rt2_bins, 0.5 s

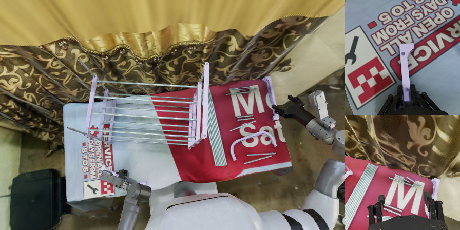R 369 -437 301, 77 29 -56, 37 -93 1, 72. L 177 333 16, 32 54 -78, 86 -50 0, 14. Camera 197 44 1136, 22 -3 -98, -15 -99 0

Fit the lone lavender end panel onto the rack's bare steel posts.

0 128 128 128 128 128 128 0 126 143 163 143 110 115 255
